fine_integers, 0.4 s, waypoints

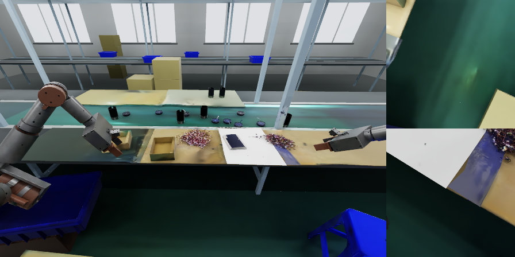R 693 -566 200, 60 37 -71, 52 -85 0, 72. L 669 318 202, 15 -39 -91, -93 -36 0, 72. Base. Camera 146 0 618, 85 0 -52, 0 -100 0
69284,-56569,20000,-26274,-7430,-10783,7187,66913,31780,20179,23536,-16137,5163,7200,0,0,0

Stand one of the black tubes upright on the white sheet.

69241,-56648,19904,-26276,-7403,-10818,7182,66928,31785,20200,23583,-16123,5215,7200,1666,-1165,12
